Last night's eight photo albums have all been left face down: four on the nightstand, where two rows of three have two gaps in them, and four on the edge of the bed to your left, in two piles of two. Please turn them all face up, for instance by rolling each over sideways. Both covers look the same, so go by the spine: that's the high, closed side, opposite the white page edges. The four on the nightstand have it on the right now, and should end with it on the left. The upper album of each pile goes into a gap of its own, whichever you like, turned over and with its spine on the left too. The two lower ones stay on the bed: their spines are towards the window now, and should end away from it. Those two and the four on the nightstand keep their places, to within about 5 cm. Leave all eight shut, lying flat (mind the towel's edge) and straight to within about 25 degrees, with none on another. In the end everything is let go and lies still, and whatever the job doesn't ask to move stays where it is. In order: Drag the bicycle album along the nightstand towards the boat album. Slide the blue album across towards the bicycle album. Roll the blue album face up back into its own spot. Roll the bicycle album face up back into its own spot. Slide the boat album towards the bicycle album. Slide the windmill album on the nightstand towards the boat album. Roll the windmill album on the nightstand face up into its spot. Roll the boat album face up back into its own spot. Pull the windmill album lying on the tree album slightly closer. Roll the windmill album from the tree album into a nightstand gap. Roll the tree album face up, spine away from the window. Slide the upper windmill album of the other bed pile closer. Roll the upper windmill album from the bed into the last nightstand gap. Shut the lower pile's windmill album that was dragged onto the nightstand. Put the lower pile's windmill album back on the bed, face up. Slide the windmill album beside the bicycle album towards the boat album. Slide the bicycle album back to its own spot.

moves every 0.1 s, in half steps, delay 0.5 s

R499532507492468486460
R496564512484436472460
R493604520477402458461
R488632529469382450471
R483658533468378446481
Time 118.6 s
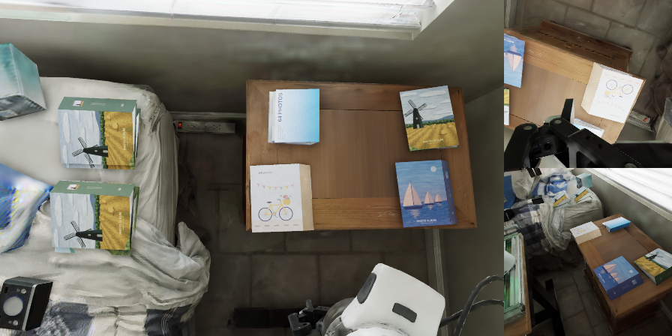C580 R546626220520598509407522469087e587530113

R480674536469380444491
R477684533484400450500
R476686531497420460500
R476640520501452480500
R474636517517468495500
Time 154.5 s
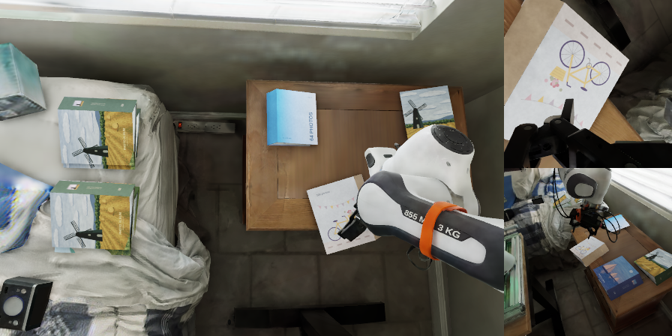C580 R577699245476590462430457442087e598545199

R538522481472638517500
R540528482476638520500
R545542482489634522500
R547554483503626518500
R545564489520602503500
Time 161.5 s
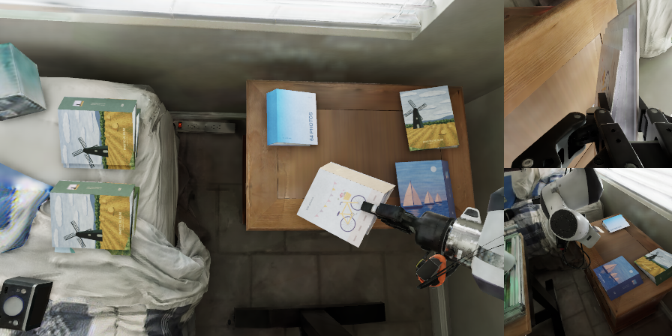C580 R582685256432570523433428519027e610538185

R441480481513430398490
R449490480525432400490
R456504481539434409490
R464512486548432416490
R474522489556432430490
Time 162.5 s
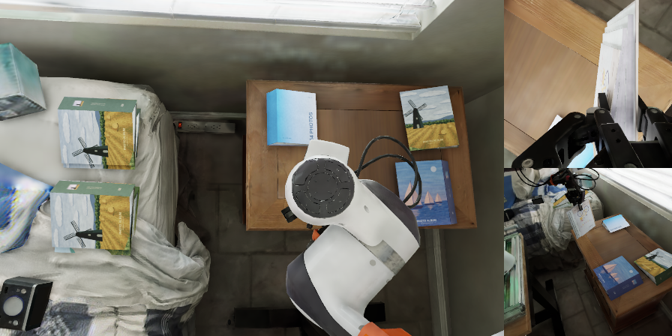C580 R547675258531594511424532443027e578533182

R510548515539434489490
R515540511527450491490
R516544513522448496490
R511544522522442496490
R513542527521442498490
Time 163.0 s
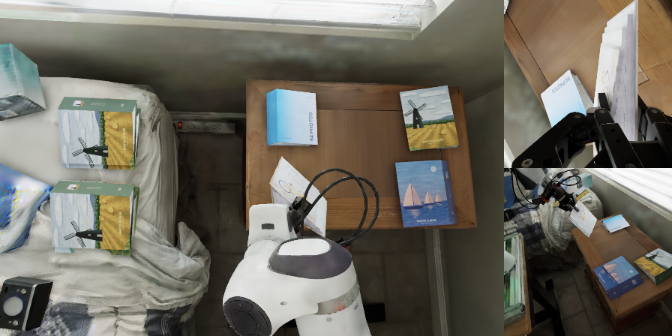C580 R540683257533579552456561434027e571536184

R519544527518448497490
R521526526516466496490
R522510523513482495490
R521502520511492496490
R520498518509496496490
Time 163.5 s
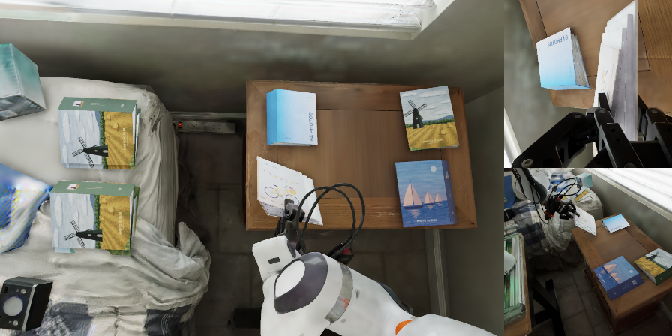C580 R538694256508572569481569430027e569540190

R522498517509496496490
R522498517509498496490
R521496515507498497490
R514494509
R509494505
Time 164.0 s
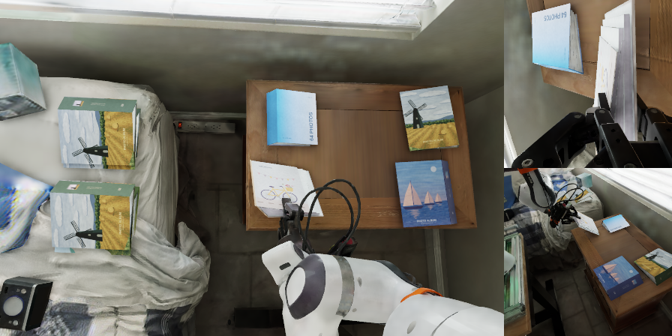C580 R538697257499570572491571430026e569544195

R503492501
R497492499
R497494499
R497492499
R497492499
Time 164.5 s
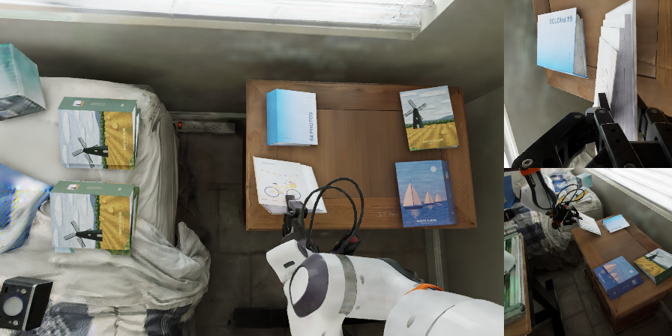C580 R541698259499568574492574433026e569544196

R497494499
R497494499
R497494499
R497494499
R497494499
R497496499
R497498499
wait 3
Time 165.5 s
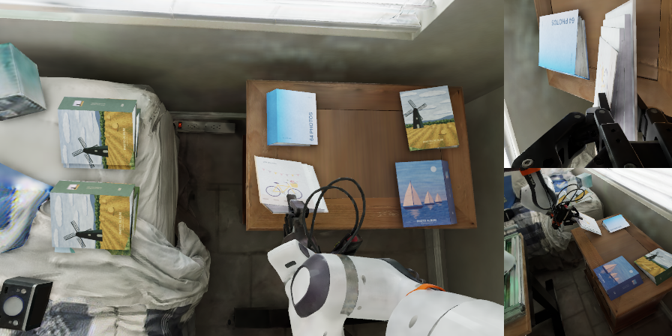C580 R541697260499567574492574433026e570544196

hold
R501494508500500500535
R501486519500500500535
R503498507500500500535
R504514494500500500526
R506544472497500499517
R506568455497502499508
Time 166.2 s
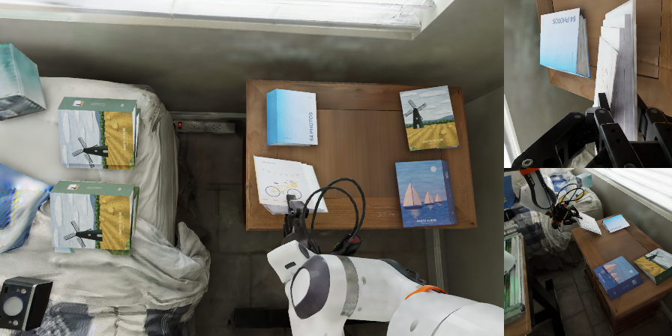C580 R541697259499567574493574433026e570543195

R503592447
R500608446
R498608458
R500600468
R500580472
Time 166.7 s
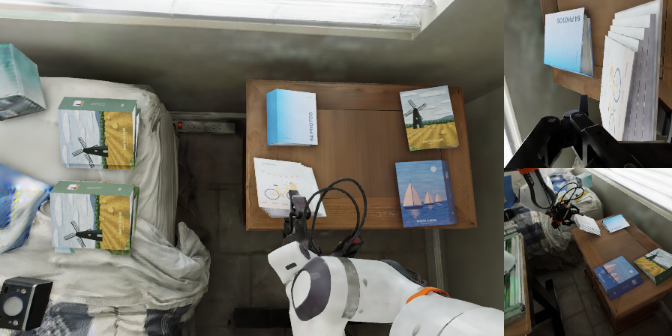C580 R541697258499566576493575435061e569545196

R498560473
R496540469
R496526463
R497500456
R502478450
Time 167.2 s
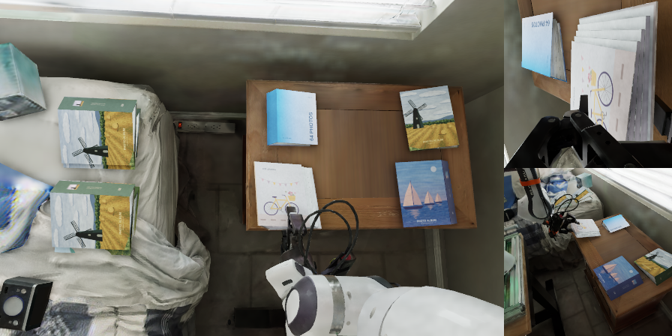C580 R542710250499566576493575435061e566552202

R506478461
R509480475e494476474
R512488487e493484481
R512498491
R514504492497506497500
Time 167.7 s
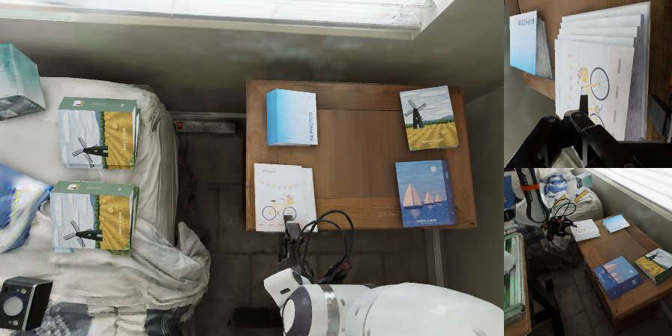C580 R540712244497566575493575434061e564554203

R515508494495506498500
R513510495495504498500
R507508495
R502508495
R499506496
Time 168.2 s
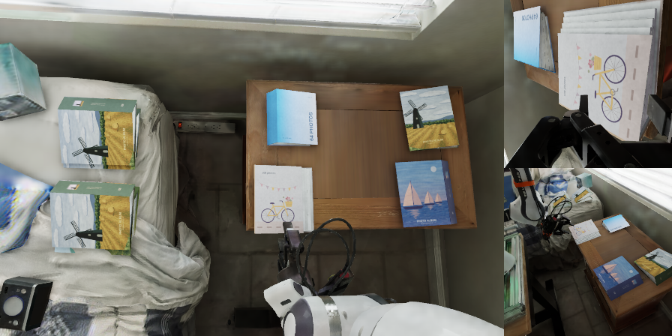C580 R540708242497566575493575434061e564551200

R497504499
hold
R497502503
R497500503
R497500503
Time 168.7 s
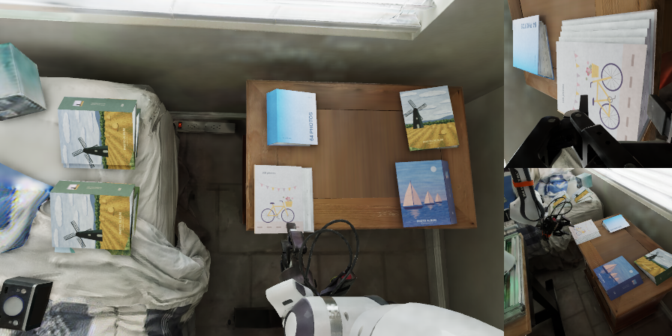C580 R542709241499567574493574433061e563551200

hold
hold
hold
hold
R529494486489522489485
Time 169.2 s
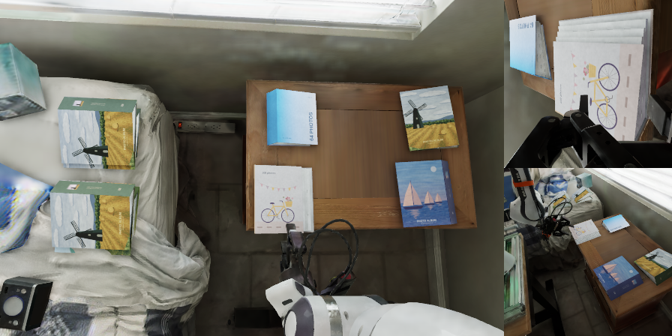C580 R541709241499567574492574433061e563550200

R555488471478544478485
R579476466468570478488
R583464465463588483500
R588462473465606494500
R600466480467620503500
R607474487474628510500
R608482491478632515500
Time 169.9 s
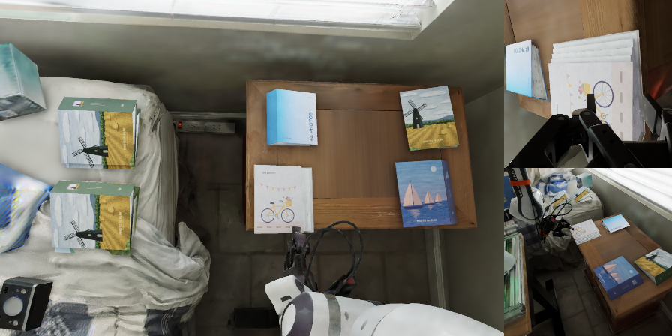C580 R549710238519573565483568429045e565549199

R606490490486634519500
R599494489490636519500
R591498485496636517500
R586498483497636514500
R580500479500638511500
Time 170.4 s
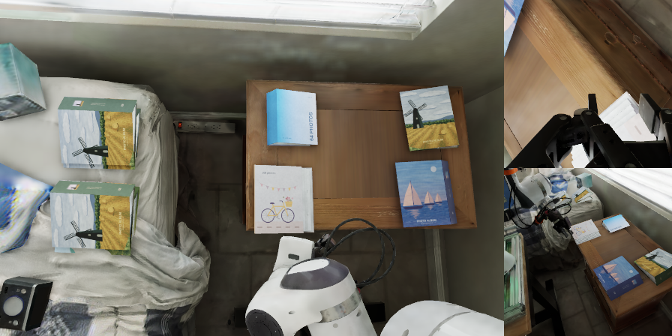C580 R564703235552583520430555453046e572543195

R575502477501640508500
R569504474500642504500
R565504474497642503500
R561506474493644503500e560506500
R556508473491644504500e558508499
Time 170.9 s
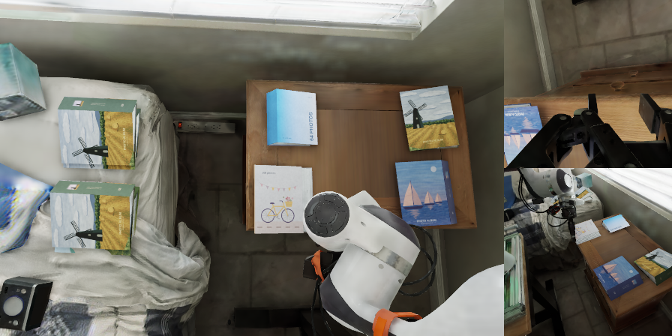C580 R581700236537590477414543529046e586542196

R554510472486644503500
R549512472484642504500
R547514473479642506500
R545518473478642509500
R543522474475642514500
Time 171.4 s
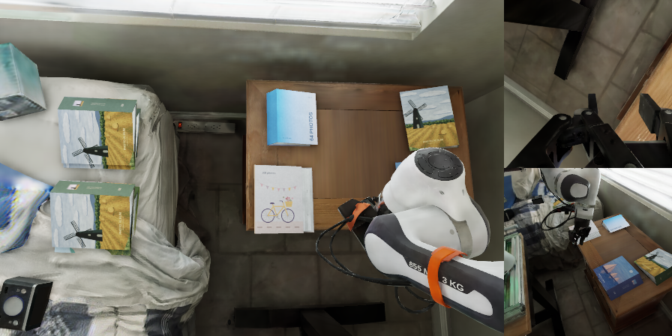C580 R594700237500592461472537589046e598542195

R542526475474642517500
R542530475472642522500
R540532476474640526500
R541534479476640531500
R541534484479640534500
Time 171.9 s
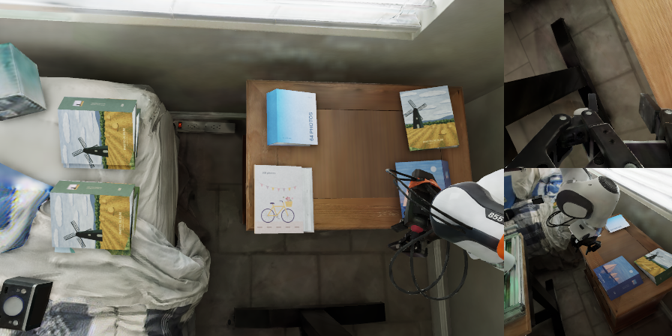C580 R607699237465590475553541574046e609542192

R543536489485638538500e577532482
R545536495490638540500e575534479
R548540502499638541500
R555542508505636539500
R556544516516626530500
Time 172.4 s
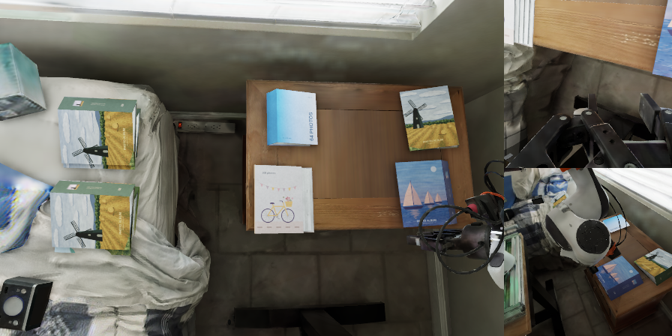C580 R621702237446584511584554500046e621545188

R555544525524614523500
R543538532527590513500
R535532538527572504500
R514522535520544503500
R499512530516522502500
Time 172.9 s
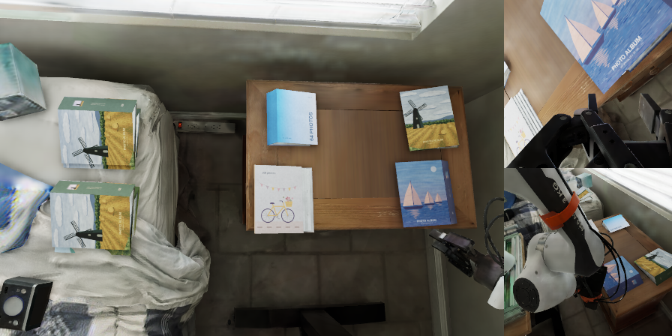C580 R638707238464574557540567438046e633549184

R489504526514508503500
R489500526512502502500
R487500522512500502500
R485502521512500502500
R487504516510500503500
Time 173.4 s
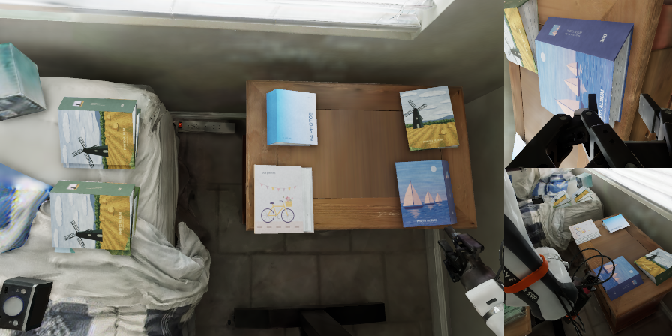C580 R647713240493568573509573432046e640555183

R490506508507500501500
R494506502
hold
hold
hold
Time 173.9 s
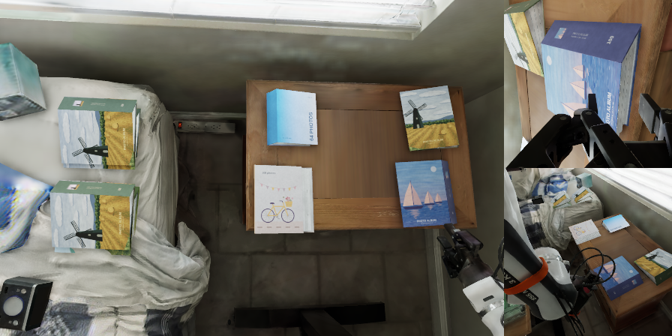C580 R646712243494565576508576435046e641556183

R501496502
hold
hold
hold
hold
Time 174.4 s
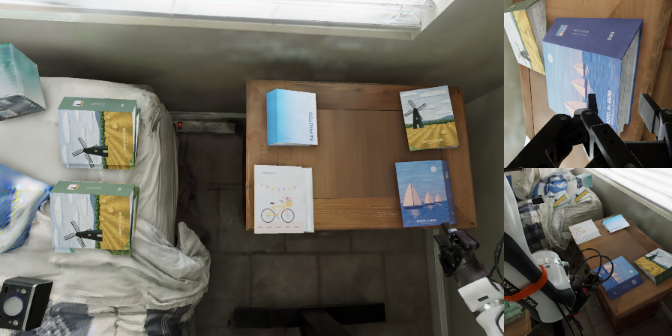C580 R645714243493564577507577437046e643558182

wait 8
R496510510498502501500
R493522525
R492530533
R493538537
R496538527
R500536515
R502532506
R505528502
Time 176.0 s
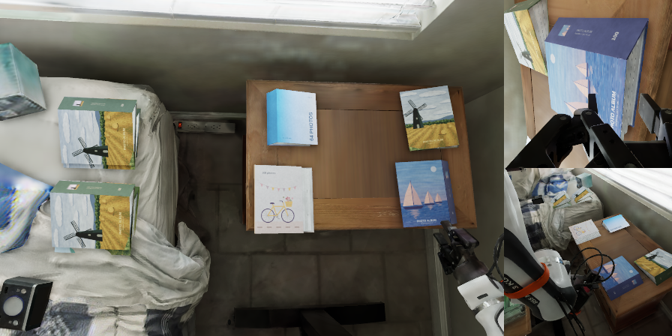C580 R645713245494563577507577437046e643558183

R504522500
R503516501
R503508501
hold
R502496499
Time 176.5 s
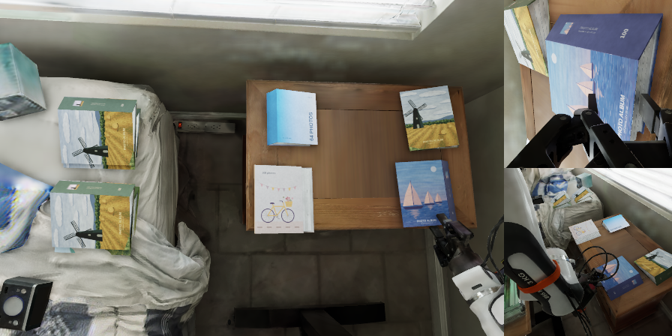C580 R644716248494564577507577437046e643560186

R500494500
R499494498
R497494499
R497494499
R497494499
